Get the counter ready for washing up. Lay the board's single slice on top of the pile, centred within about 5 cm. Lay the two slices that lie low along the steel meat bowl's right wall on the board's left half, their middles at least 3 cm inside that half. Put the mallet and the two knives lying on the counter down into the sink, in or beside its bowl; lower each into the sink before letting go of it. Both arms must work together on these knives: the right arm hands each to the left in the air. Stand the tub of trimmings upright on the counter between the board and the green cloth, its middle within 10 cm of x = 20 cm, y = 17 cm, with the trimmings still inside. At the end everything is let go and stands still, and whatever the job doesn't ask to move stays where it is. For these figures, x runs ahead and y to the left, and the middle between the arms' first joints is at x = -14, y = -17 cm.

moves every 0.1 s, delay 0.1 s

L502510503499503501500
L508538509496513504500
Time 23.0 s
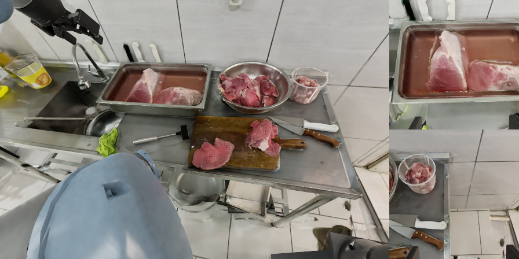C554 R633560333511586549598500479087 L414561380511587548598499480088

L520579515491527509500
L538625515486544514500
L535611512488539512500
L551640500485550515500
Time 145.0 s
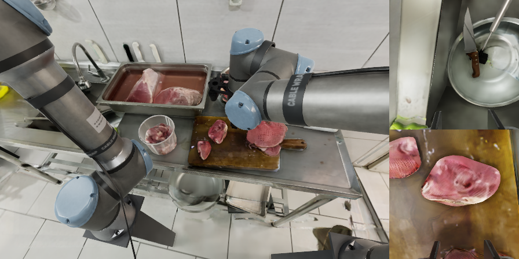C554 R524635355500600500530500595049 L336625394517598490501510599051

R550464481500500500506
R534475486
R522484491
R512491495
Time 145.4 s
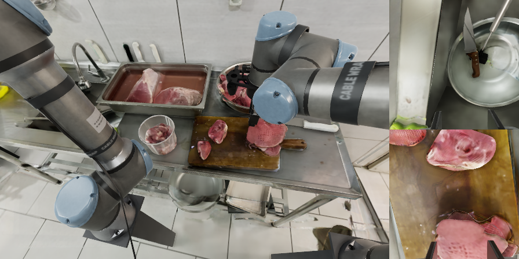C554 R536626351500600500530500595055 L336625394517598490501510599051

R506495497
R503497499
R502498499
R501498500
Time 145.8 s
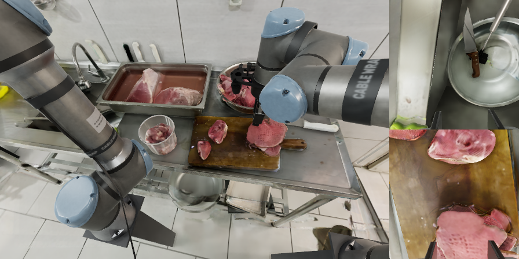C554 R538624350500600500530500595056 L336625394517598490501510599051

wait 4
R502502502499500501500
R509509506498500503500
R521518513495500507500
R536529520492500512500
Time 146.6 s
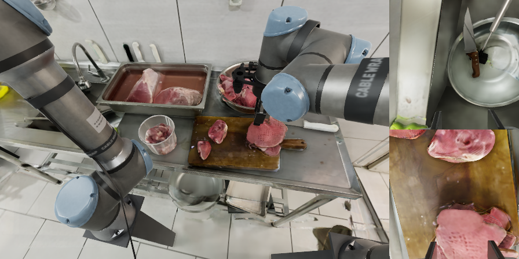C554 R539624350499600499530501595056 L336625394517598490501510599051

R553539526490500518500
R568545531491500524500
R582548534493500529500
R595548534497501534500
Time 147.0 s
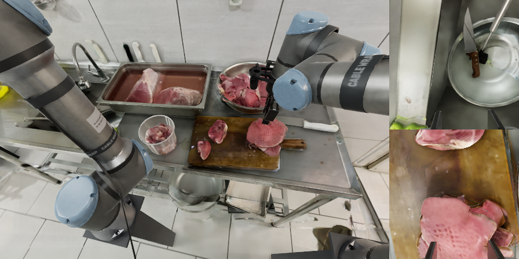C554 R550632356486599492529512595056 L336625394517598490501510599051

R605545531503502537500
R612540526509503538500
R616533520516504538500
R615526513521506535500
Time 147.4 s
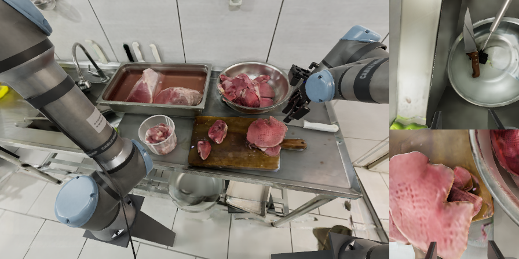C554 R574643364458590492526520594056 L336625394517598490501510599051

R610519506524507531500
R599513499525507525500
R583508495523507520500
R562505494518506514500
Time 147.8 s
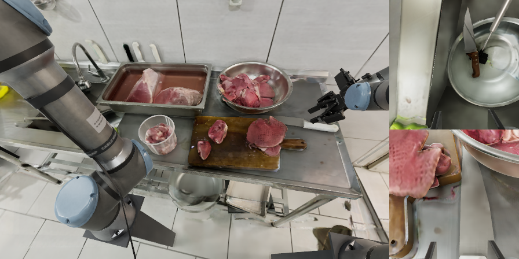C554 R600648366435575510526510596056 L336625394517598490501510599051

R540503495512504508500
R523503496507502505500
R511502497503501502500
R505502498
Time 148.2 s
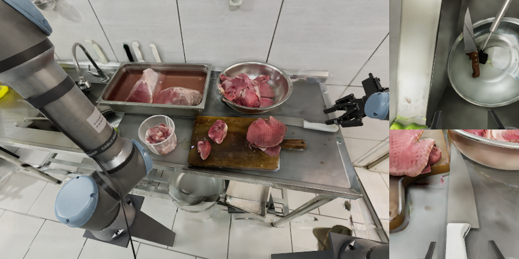C554 R612649365429568521530501596056 L336625394517598490501510599051

R502502499
R501502499
R500502499
hold
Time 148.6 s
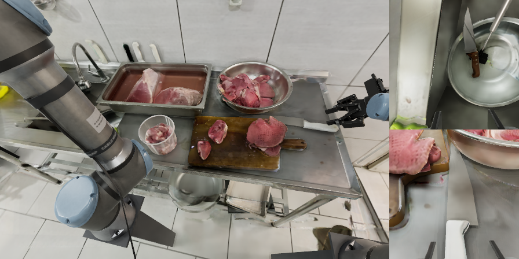C554 R613649365429567522530500595056 L336625394517598490501510599051

hold
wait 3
L508498503
L531491511502500499500
L568482521504501498500
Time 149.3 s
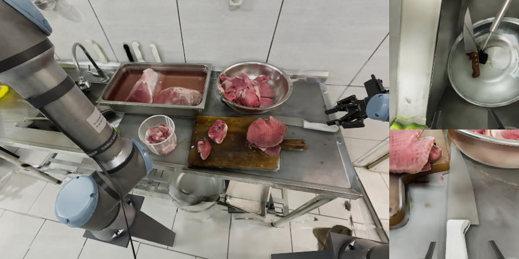C554 R613649365429567522530500595056 L337625395517598490501510599051

L613471528506503495500
L601474524505503496500
L634467522506504494500
L603475514505503495500
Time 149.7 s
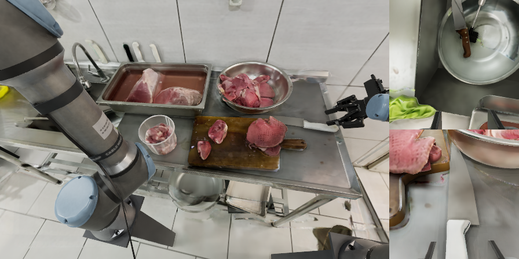C554 R613649365429567522530500595056 L357620400520598493503506600051

L639468507505504492500
L609475502504503494500
L647467490504504491500
L614475488503503492500
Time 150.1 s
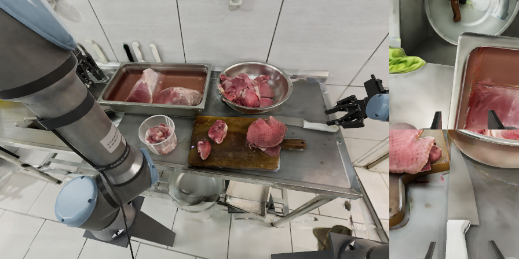C554 R613649365429567522530500595056 L386613403525597497506502600051

L649468471503504489500
L615475474502504491500
L644469454501505488500
L610477460501504491500
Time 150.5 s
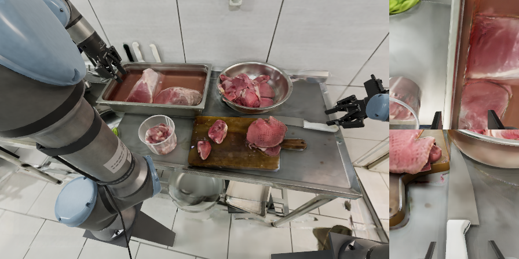C554 R613649365429567522530500595056 L417606399532595499509498600051

L632472439499505489500
L599479450499504491500
L615476429498505489500
L585482443498504491500
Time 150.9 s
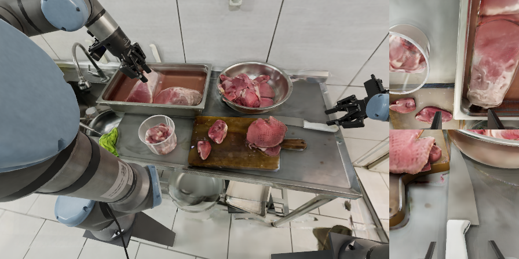C554 R613649365429567522530500595056 L446599387540592498513497599051

L595480427497505490500
L593480418496506490500
L587481416495506490500
L570485427496505492500
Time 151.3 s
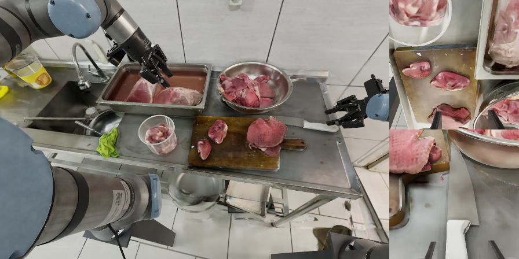C554 R613649365429567522530500595056 L469595371547588494516498599051

L547490448497504494500
L527494468498502496500
L514497482
L507499491
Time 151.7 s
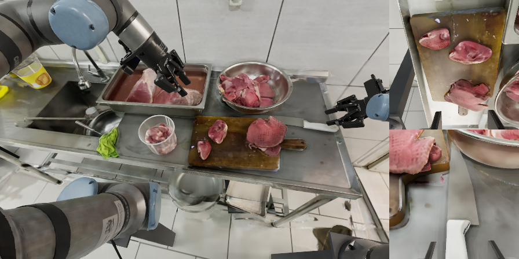C554 R613649365429567522530500595056 L482592357551585490520500598051

L503500495
L502500497
hold
hold
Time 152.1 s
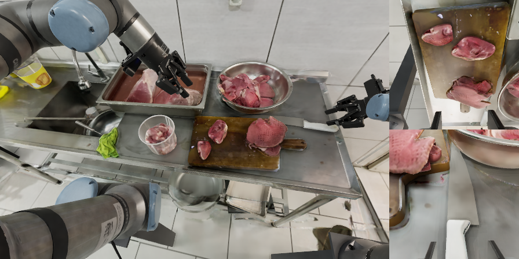C554 R613649365429567522530500595056 L483591355552585490520500598051

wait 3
R499503500
R498505501
R495510501
R493515501
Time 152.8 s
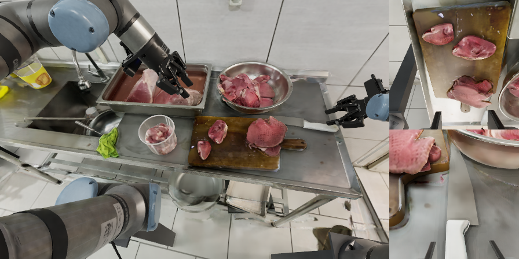C554 R613649365429567522530500595056 L484591355552585489520500598051

R491519500500500500495
R491520500500500500495
R491520501500500500495
R491520501
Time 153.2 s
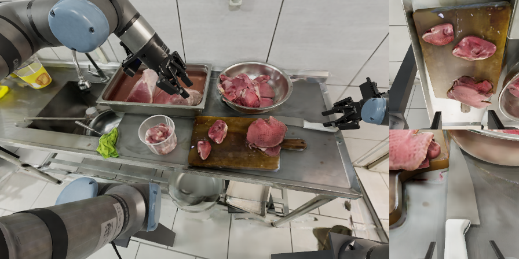C554 R611653365429567522530500595054 L484591355552585489520500598051

R492519501
R492519501
R493517501
R493516500
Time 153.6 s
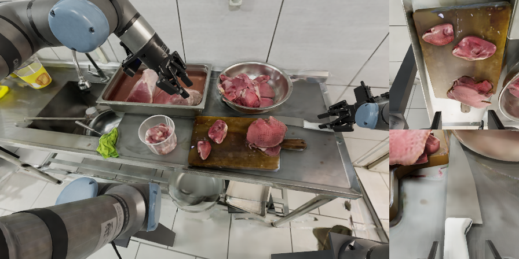C554 R610657366429567522530500595051 L483591355552585489520500598051

R494513500
R495511500
R497508500
R498505499
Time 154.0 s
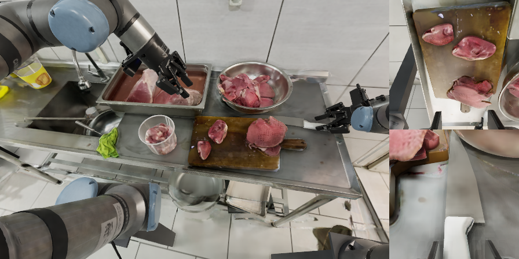C554 R608660366429567522530499595051 L483591355552585489520500598051

R499504499499500500460
R499503499499500500460
R499502499499500500460
R499502499
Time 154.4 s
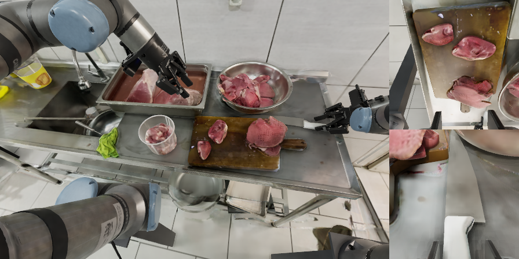C554 R608661366429567522530500595045 L483591355552585489520500598051

R499501499500500500461
R499501499500500500464
R500501499500500500464
R500501499500500500464
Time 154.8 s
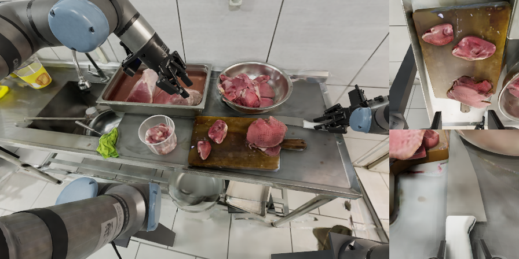C554 R608661366429567522530500595036 L483591355552585489520500598051

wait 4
R504497497
R509494495
R517487491
R524481489
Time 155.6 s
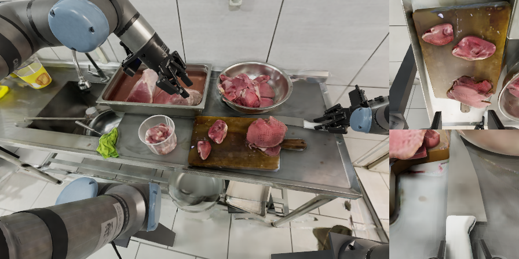C554 R608661366429567522530500595036 L483591355552585489520500598051

R529475487500500499490
R533472487
R540465485500500498490
R547459484
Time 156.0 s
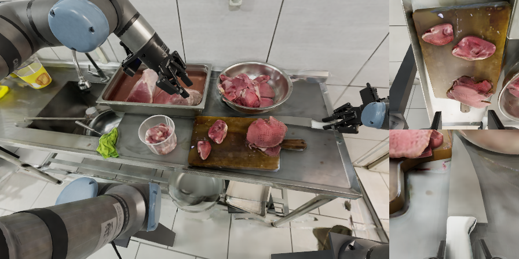C554 R615656363429568521530501595036 L483591355552585489520500598051

R554451482500500497490
R559446481
R561440481
R562437481500500497490
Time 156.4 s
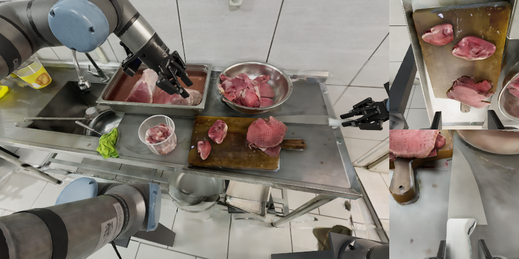C554 R627646358431569521530501595036 L483591355552585489520500598051

R547450485
R537443488
R527437491
R519425494501500500490
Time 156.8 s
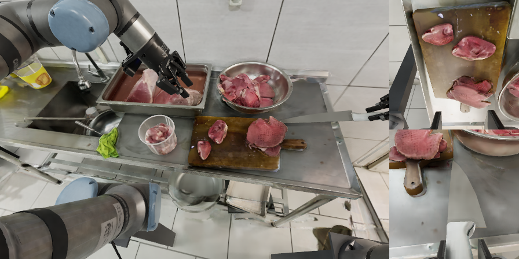C554 R639633355432570521530501595036 L483591355552585489520500598051

R514416496
R501413497
R489413498
R471418498500500498490
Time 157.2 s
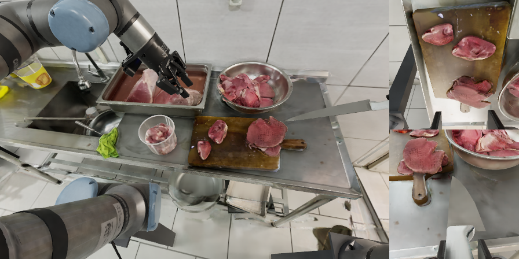C554 R642615354432570521530501595036 L483591355552585489520500598051

R455423498500500497490
R444427499499500495490
R454446499499500496490
R450447499499500496490
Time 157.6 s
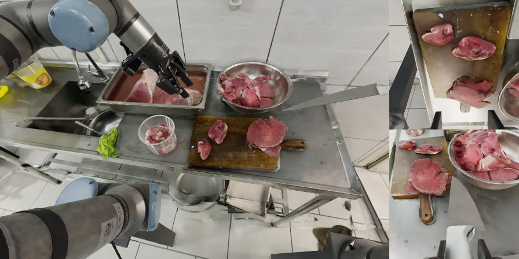C554 R633597353433572520530501595036 L483591355552585489520500598051

R448447498499500495490
R442442498499500495490
R445445498500500495490
R449449499500500496490
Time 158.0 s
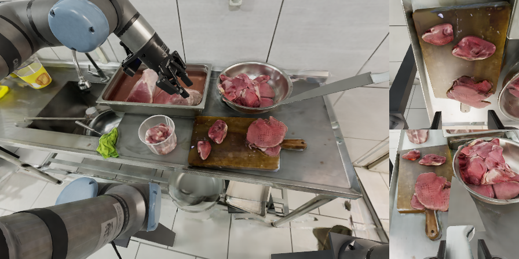C554 R621585353436575519530501595036 L483591355552585489520500598051

R464463499500500497490
R477475499
R487485499
R494491499
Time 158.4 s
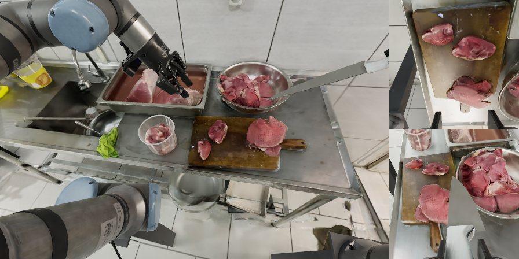C554 R611575353438576519530501595036 L483591355552585489520500598051

R497494499
R499496499
hold
hold
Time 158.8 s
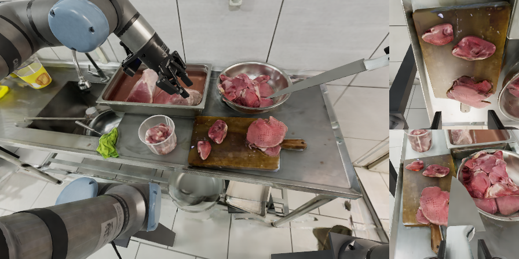C554 R610573353439577519530500595036 L483591355552585489520500598051

hold
hold
hold
hold
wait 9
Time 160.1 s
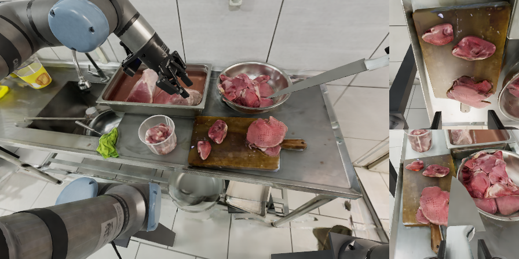C554 R610573353438577519530500595036 L483591355552585489520500598051

R498501502
R493503507
R485508514501499499490
R475513522
R463518529
R450523535502498499490
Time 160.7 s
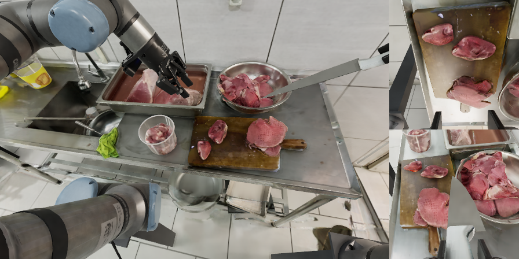C554 R607575356439577519529500596036 L483591355552585489520500598051

R437527540503498499490
R424529542503498499490
R411531541504498500490
R399532538504498502490
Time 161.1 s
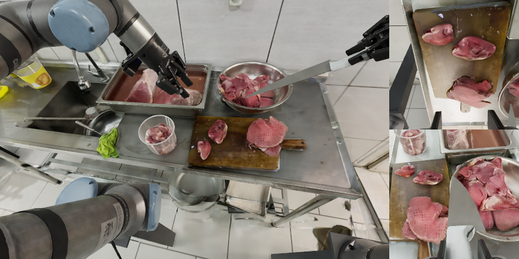C554 R593581365439577520528498596036 L483591355552585489520500598051

R389532531505498503490
R380532523505498505490
R374530513504498507490
R402522506503498506490
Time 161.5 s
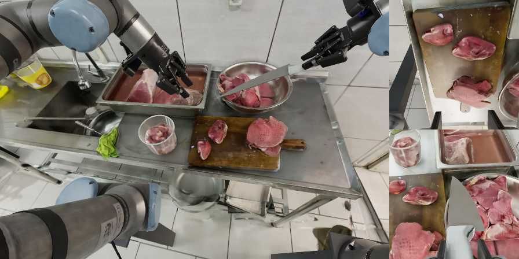C554 R568589374437575521526494596036 L483591355552585489520500598051

R400520497503498507490
R399518489502498508490
R391518480502498510490
R387517471501497512490
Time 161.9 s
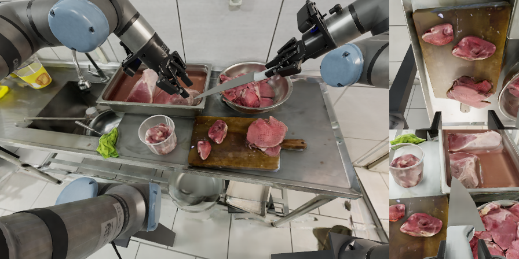C554 R542594374433571522525494597036 L483591355552585489520500598051

R389515463500497513490
R397512457499496513490
R407510453499496513490
R419507453498497512490
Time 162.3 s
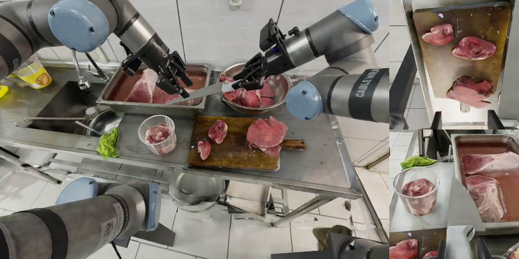C554 R516598367425563521523496597036 L483591355552585489520500598051

R433506457498497510490
R448504463498498508490
R463502472499498506490
R477501482499499504490
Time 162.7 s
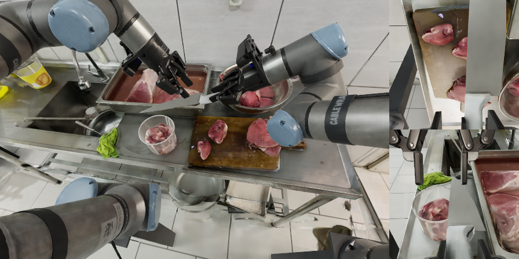C554 R499600356420557518521499598036 L483591355552585489520500598051

R487501490
R493500495
R497500498
hold
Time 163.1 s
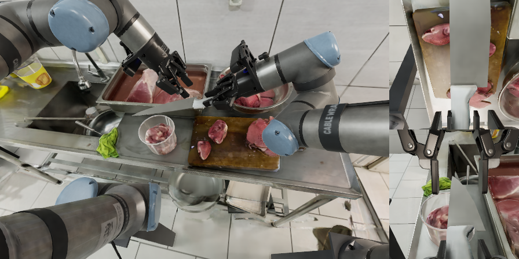C554 R494600353418555517520500598036 L483591355552585489520500598051

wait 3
L501503500
L502506500
L504511500
L506516499
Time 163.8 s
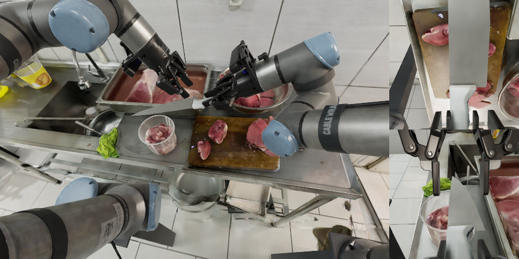C554 R494600353418555517520500598036 L484592355552585490520500598051

L508519499
L509521498
L510521498
L510520498
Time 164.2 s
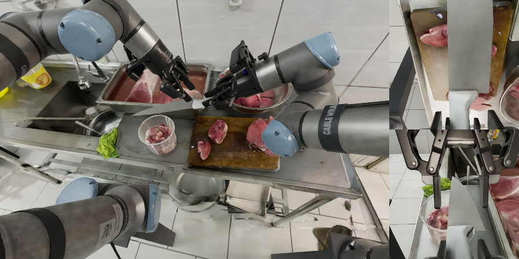C554 R494600353418555517520500598036 L485596355552585490520500598051

L510520498
L511519498
L510517498
L509514498
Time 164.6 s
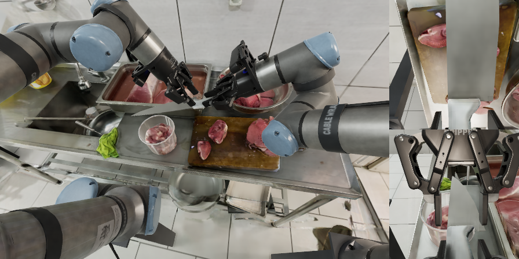C554 R494600353418555517520500598036 L487601354552585490520500598051

L506510498
L504507499
L502504499500500500460
L501502500500500500460
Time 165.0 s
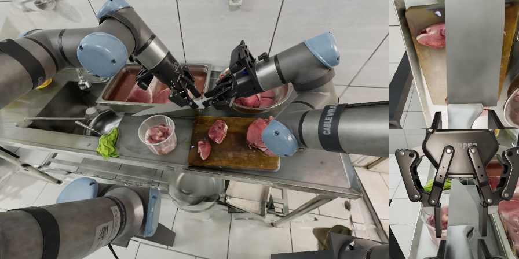C554 R494600353418555517520500598036 L489603354552585490520500598051

L501501500500500500460
hold
L501501500500500500460
L501500500500500500464
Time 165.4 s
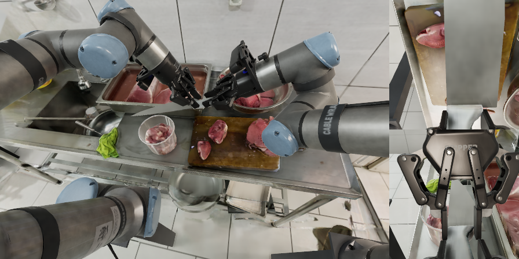C554 R494600353418555517520500598036 L489604354552585490520500598037

L500500499500500500464
L500500499500500500464
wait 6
R499500500500500500518
R499500500500500500518
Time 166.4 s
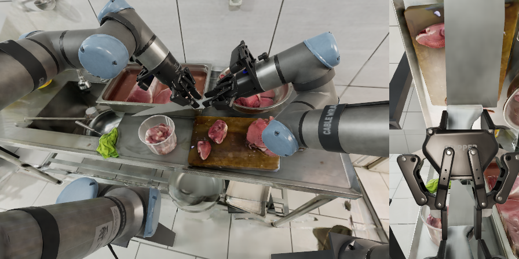C554 R494600353418555517520500598036 L489604354552585490520500598036

R499500500500500500518
R499500500500500500518
R499500500500500500517
hold
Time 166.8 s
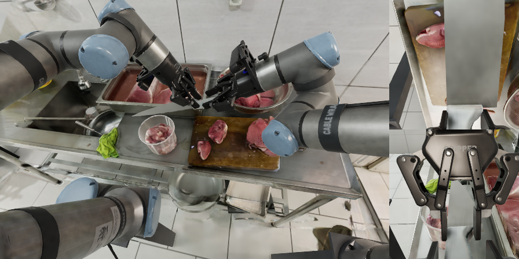C554 R494600353418555517520500598053 L489604354552585490520500598036

hold
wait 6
R505496499500500500506
R510492499500500500506
R514488498500500500506
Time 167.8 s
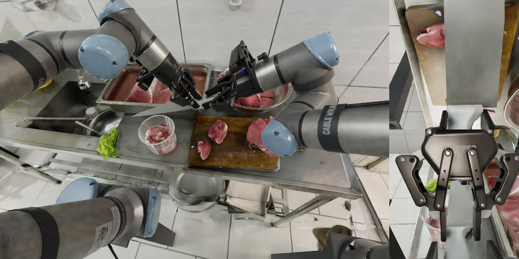C554 R494600353418555517520500598054 L489604354552585490520500598036

R517486498500500500506
R519485497500500500513 L498498501
R520485497500500500511 L496497502
R520485497500500500511 L494495502
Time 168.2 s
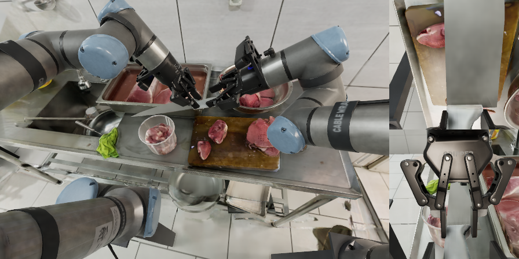C554 R497597352418555517520500598059 L489604354552585490520500598036

R519485497500500500511 L492494502
R518486498 L492494502
R517487498 L492494502
R516488498 L493494501
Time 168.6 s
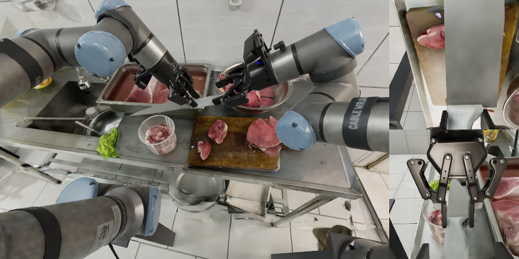C554 R502593352418554517520500598070 L488602354552585490520500598036

R515490498 L493495501
R513491498 L494495501
R512492498 L495496501
R510493498 L496497501
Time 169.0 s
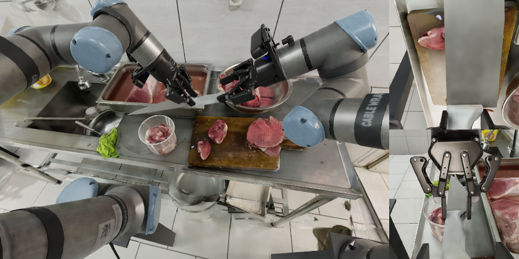C554 R505590352418554517520500598070 L486601354552585490520500598036

R516488497500500500506 L489491502
R523482497500500500506 L481485504
R520484497500500500506 L482486503
R516488498500500500506 L486489503
